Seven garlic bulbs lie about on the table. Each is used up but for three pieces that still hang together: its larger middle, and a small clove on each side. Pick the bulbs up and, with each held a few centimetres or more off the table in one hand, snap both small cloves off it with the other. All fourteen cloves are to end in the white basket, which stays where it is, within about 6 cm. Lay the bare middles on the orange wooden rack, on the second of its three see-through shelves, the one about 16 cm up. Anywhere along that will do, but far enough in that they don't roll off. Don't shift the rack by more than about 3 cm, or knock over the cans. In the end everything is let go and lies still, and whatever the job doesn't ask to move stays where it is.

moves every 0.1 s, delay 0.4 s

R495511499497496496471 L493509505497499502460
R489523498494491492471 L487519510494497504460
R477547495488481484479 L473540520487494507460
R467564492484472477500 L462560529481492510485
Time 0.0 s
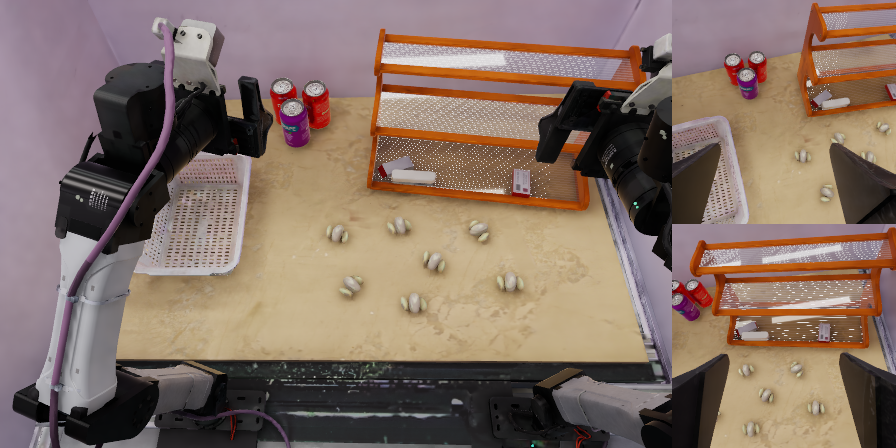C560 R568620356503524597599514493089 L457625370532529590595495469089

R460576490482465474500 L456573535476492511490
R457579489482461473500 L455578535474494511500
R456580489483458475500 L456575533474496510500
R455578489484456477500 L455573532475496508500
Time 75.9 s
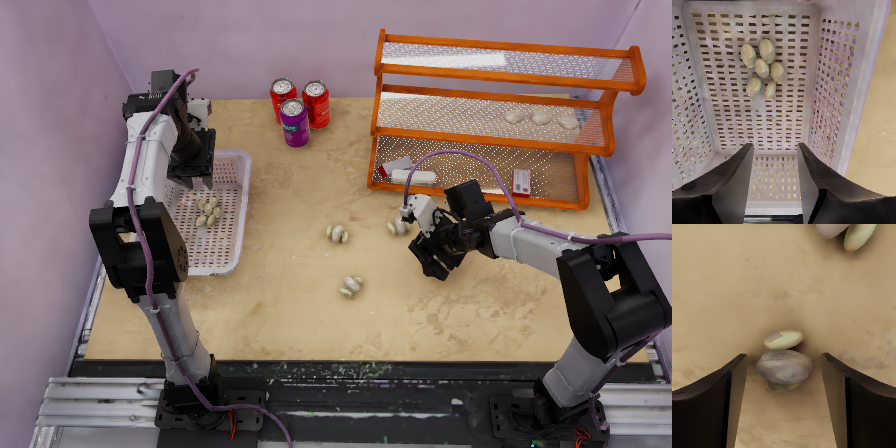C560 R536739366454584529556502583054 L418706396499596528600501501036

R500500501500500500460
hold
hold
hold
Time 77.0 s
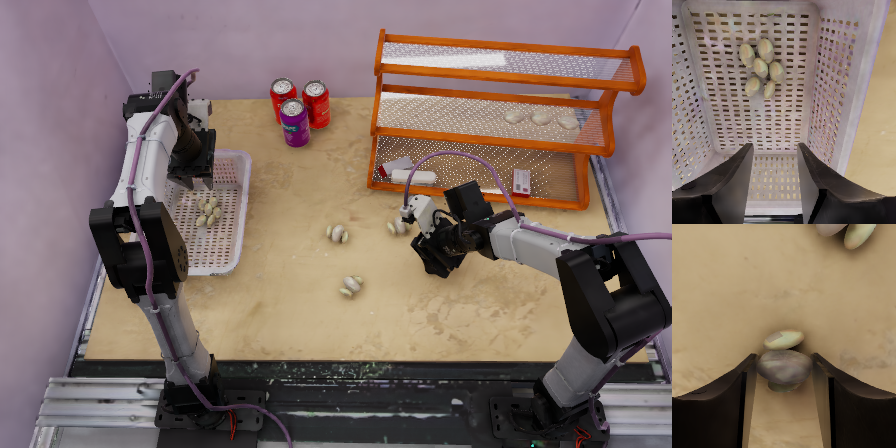C560 R536739366454584529557502582042 L419706395501596528600499500036

R435422524549485513490 L602473477507540461500
R431424529554485516490 L601474477507540459500
R438431531551489517490 L601474476507539457500
R443431533549492519490 L601474477507538456500
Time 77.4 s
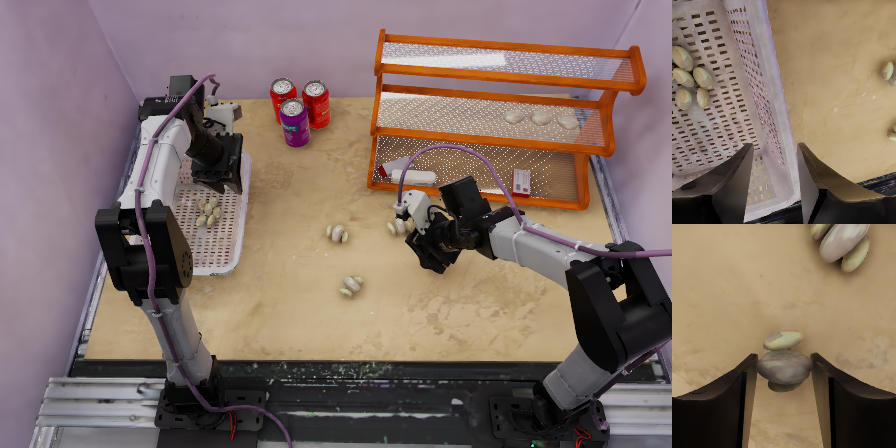C560 R530730367452580534552495585042 L438705392529592525595477478036

R460441528538496516490 L595478480505533459500
R476456522527499512490 L588484483504529462500
R492469514517501507490 L571496488502520472500
R498476510511501505490 L556504493501513480500
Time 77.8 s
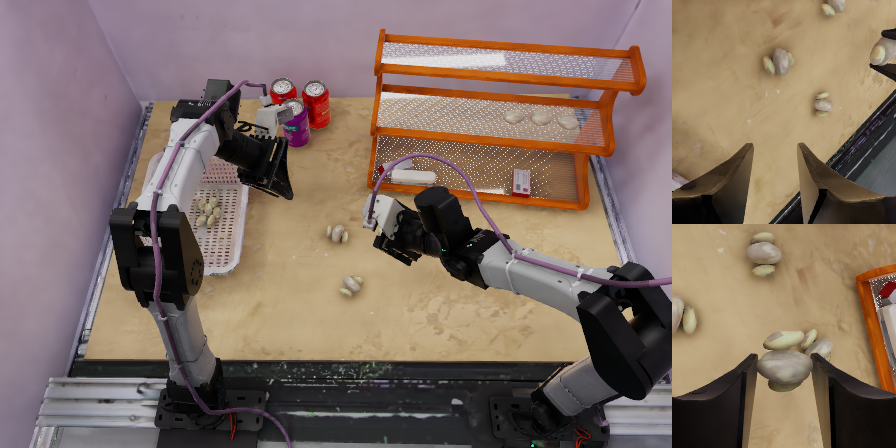C560 R510714371435554553539464585042 L467700385566574511567449446036

R500484506507501503490 L540506498500506487500
R501488504505500502490 L530505502500503491500
R501490503504501501490 L519504504499501494500
R501491503504501501490 L513502504499501495500
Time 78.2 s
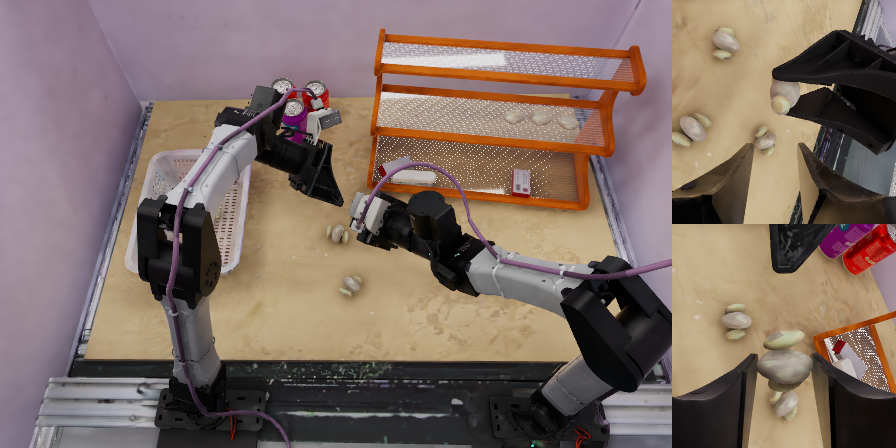C560 R501705376428533561541450576042 L492697379585551493533436431036

R501491503504501501490 L508502502498501496500
R501492502503500501490 L506503501498501496500
R501494501 L505504499497502497500
R501497500 L504504498497502497500
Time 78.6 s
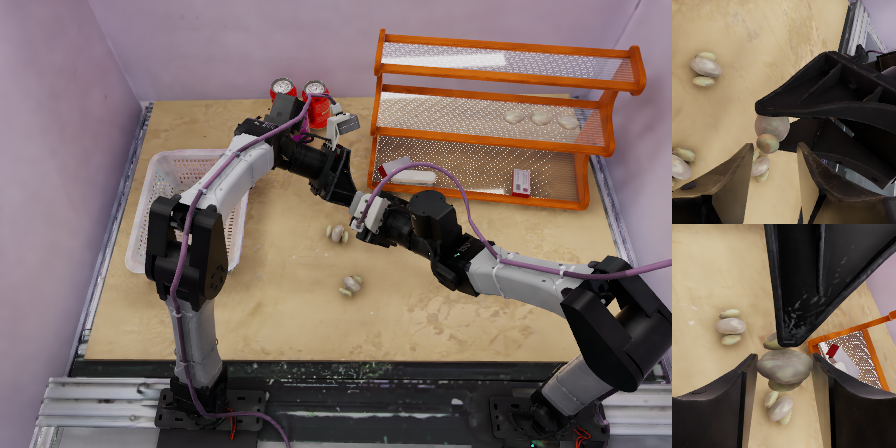C560 R501704377428531562542448575042 L500698378588546492527435429036

R501497500 L504502498498502497500
R501498500 L504502499498502497500
R501498499 L503501499
R501497499 L502501499
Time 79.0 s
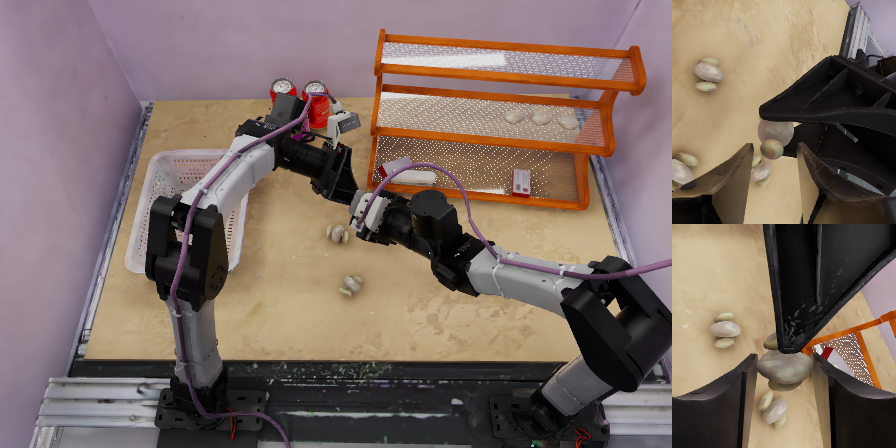C560 R501703377428529563542446573042 L501698379589546493528435429036

R500497499
R500497500
R500497500
hold
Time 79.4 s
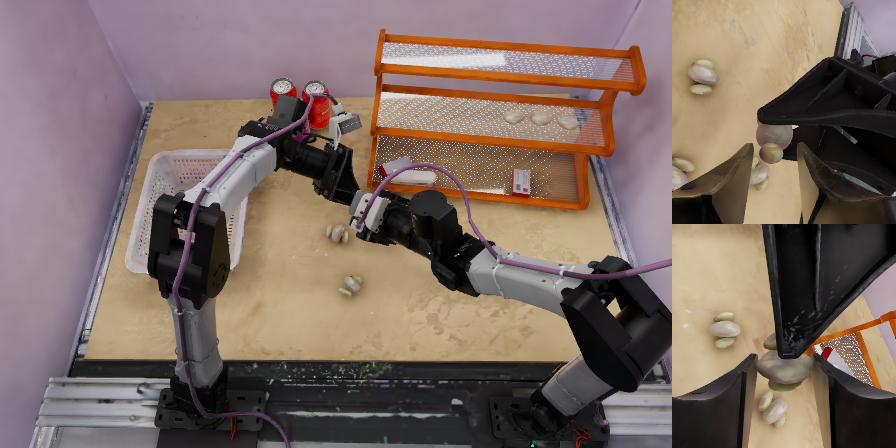C560 R501703377428530563542446573042 L502699379590543490525433430036

hold
hold
hold
hold
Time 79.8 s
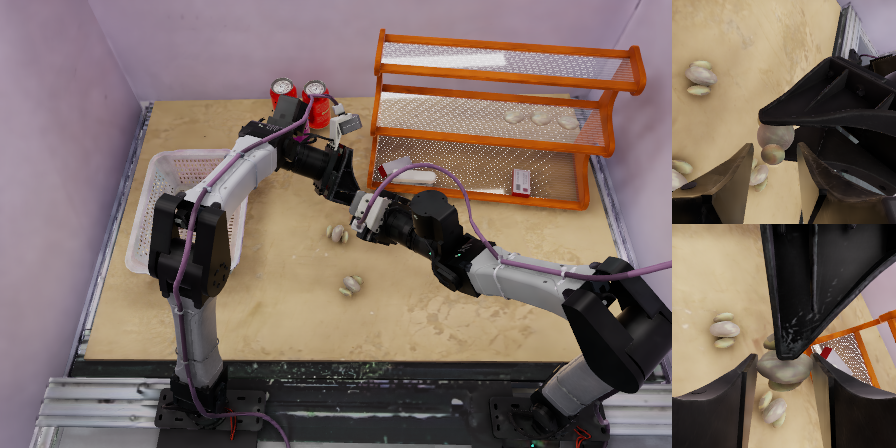C560 R501702377428529563542446573042 L502699379590543490524433430036

L499499500500500501464
L499499500500500501464
L500499500500500501477
L500499500500500500483
L500499499500500500483
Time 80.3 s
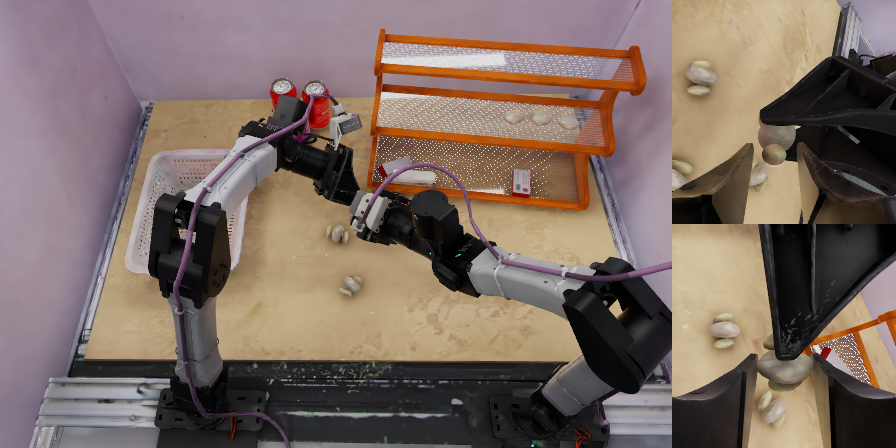C560 R501702377428529563542446573042 L502699379590543490524433430030

L500499500500500500483
L496497500
L491496501
L481491503
L472487506
L460481509
R504504502 L448478513
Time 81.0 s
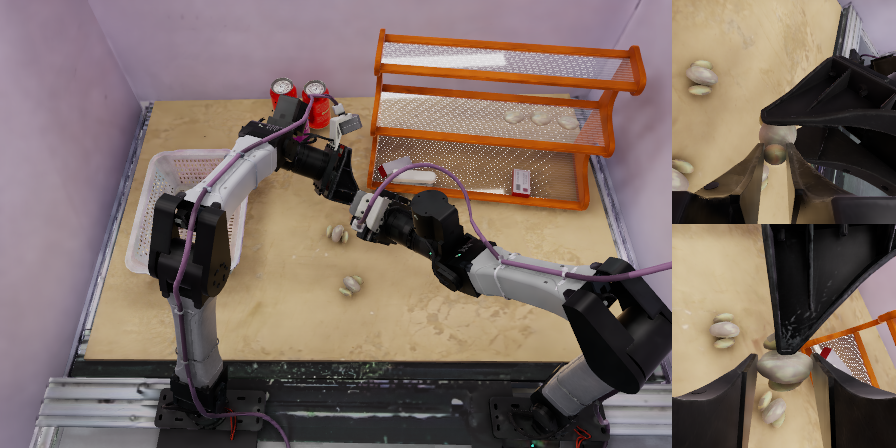C560 R501702377428529563542446573042 L502699379590543490524433430018

R507511502497504498490 L432481517501496505490
R512519502495505496490 L416486521501492510490
R517528502486509499490 L396502525500482525490
R512520501482510507490 L394517516497478535490
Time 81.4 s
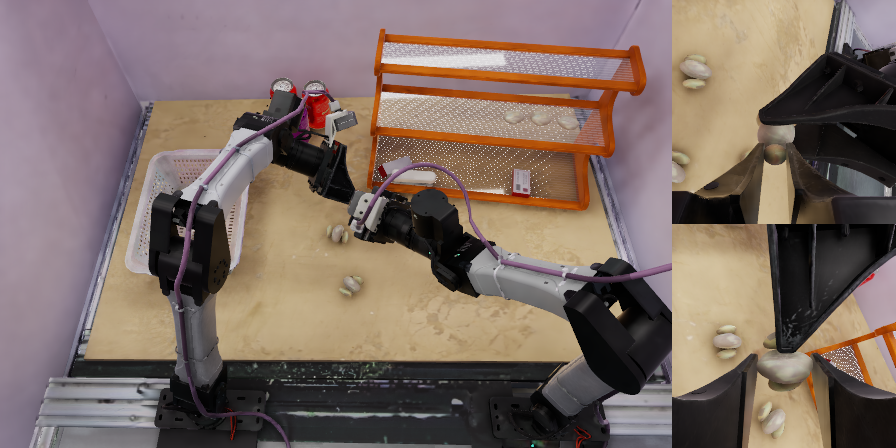C560 R498698376424524561541445573042 L499695378590542486521431430018

R506510500475513520490 L404529503492475543490
R502504500469516529490 L407529501492472547490
R500500501465518536490 L400524505495464549490
R499499501463520539490 L392521507497458550490
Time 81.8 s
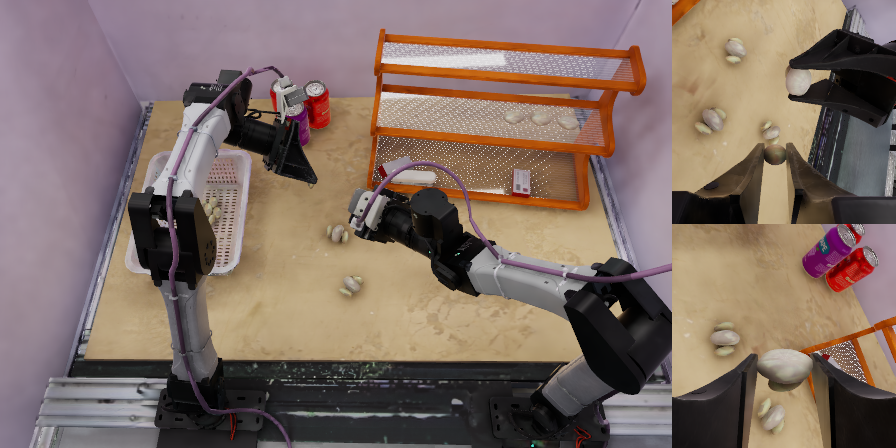C560 R500700377427528563544448573042 L475690387588548498534434433018

R497496501463521542490 L389522511499453549490
R496495501463521543490 L390524515501451548490
R496495501463521544490 L404539515503458540490
R497496502464521544490 L416550515504466532490
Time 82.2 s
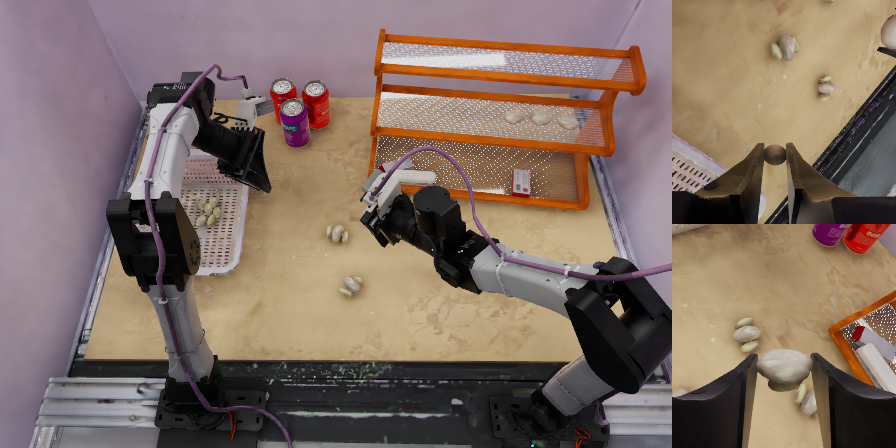C560 R503703377432531566564481575042 L451699388561579510572450451018

R497497502464521545490 L435562513506477522490
R497498502465521546490 L448565516508486516490
R497497502466521547490 L461557517509491511490
R497496504467521547490 L470547518509494509490
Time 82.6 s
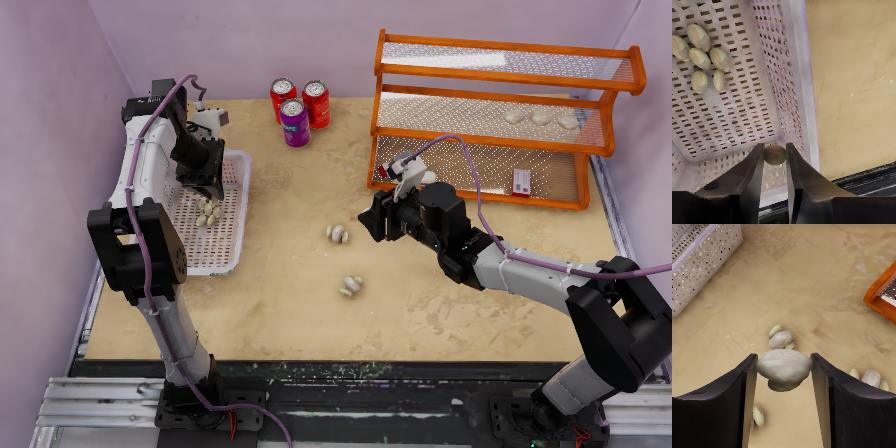C560 R503703378436531570577530557042 L425710389520596521597483485018

R497496505468521548490 L477532518508496508519
R497497506469522548490 L481522513506497507519
R498498506470522548490 L483510510504497506518
R498497506470522548490 L485503506503497506500
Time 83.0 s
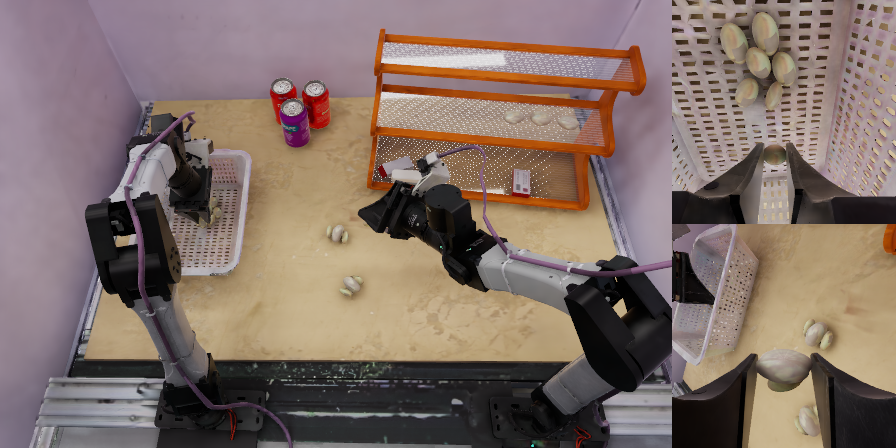C560 R504704378440532573566572522042 L414729389507597522600494498018

R497495505476519542490 L489484502501497505500
R496493504481515536490 L493465500501497505500
R496493503489510525490 L499437499501497505500
R494495500494505517490 L504413500503497506500
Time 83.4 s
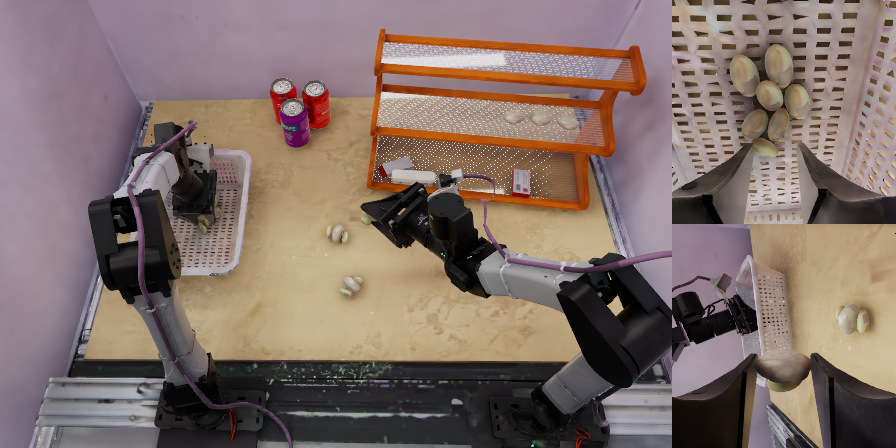C560 R505705378445533577532593483042 L413734392505596527600495498035

R493497499498501510490 L521411494513499506500
R492499497500500506490 L537420484521502506500
R492500497501499504490 L556444472532506502500
R492501497501498503490 L567464473543508500500
